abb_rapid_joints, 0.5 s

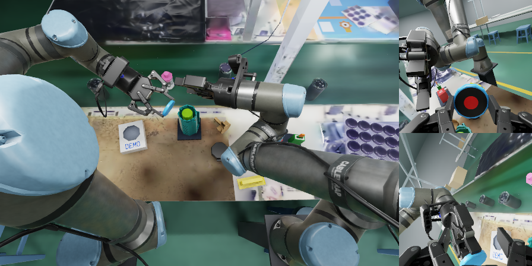R joints -47 -99 -134 37 115 58, 430 59 304, 38 89 -25, 31 -38 -87, 74. L joints -72 -103 -100 -135 50 187, 381 111 265, -50 -82 -27, -75 57 -35, 56. Camera 72 7 749, 41 1 -91, 0 -100 -1
T_ROB_R: MoveAbsJ [-47.4,-99.3,-134.2,37.4,114.9,57.7], vmax, fine, tool0;
T_ROB_R: g_MoveTo 74.3;
T_ROB_L: MoveAbsJ [-71.8,-102.8,-100.1,-135.0,50.2,186.9], vmax, fine, tool0;
T_ROB_L: g_MoveTo 55.8;

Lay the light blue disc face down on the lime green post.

T_ROB_R: MoveAbsJ [-41.3,-107.1,-143.3,70.7,107.7,75.2], vmax, fine, tool0;
T_ROB_R: g_MoveTo 74.1;
T_ROB_L: MoveAbsJ [-70.8,-108.4,-95.5,-154.4,43.0,193.5], vmax, fine, tool0;
T_ROB_L: g_MoveTo 15.6;
